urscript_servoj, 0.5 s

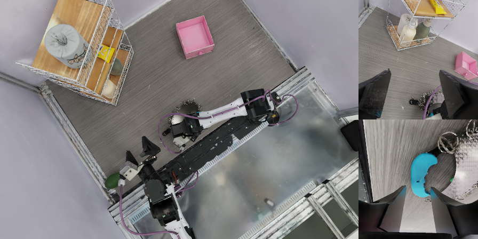R joints 71 118 88 -60 1 -38, 140 25 31, 0 0 -100, 95 32 0, 46. L joints -12 16 47 -39 -14 -28, 184 291 301, 99 3 -14, 9 -90 42, 85. Camera 90 154 1181, 9 -6 -99, -58 -81 0
servoj([1.2344, 2.0538, 1.5273, -1.0411, 0.0118, -0.6602]) # right
rq_move(116) # right
servoj([-0.2149, 0.2827, 0.8169, -0.6771, -0.2491, -0.4844]) # left
rq_move(0) # left

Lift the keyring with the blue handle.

servoj([1.2237, 2.0555, 1.4983, -1.0226, 0.0130, -0.6570]) # right
